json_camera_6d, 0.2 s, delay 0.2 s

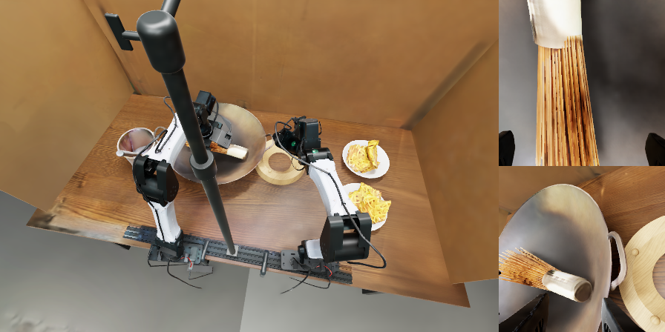R 111 -105 901, -45 -31 84, 77 34 54, 34. L -153 -99 965, 9 26 96, -32 92 -22, 79. Camera 984, 0 -51 -86
{"right": {"position": [0.111, -0.105, 0.901], "rotation": [0.456, -0.886, -0.086, 0.769, 0.344, 0.538], "gripper": 0.034}, "left": {"position": [-0.153, -0.099, 0.965], "rotation": [0.944, 0.285, -0.167, -0.317, 0.922, -0.224], "gripper": 0.079}}

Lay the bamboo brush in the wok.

{"right": {"position": [0.111, -0.105, 0.901], "rotation": [0.457, -0.885, -0.086, 0.769, 0.345, 0.539], "gripper": 0.034}, "left": {"position": [-0.163, -0.111, 0.881], "rotation": [0.944, 0.287, -0.161, -0.313, 0.934, -0.173], "gripper": 0.080}}
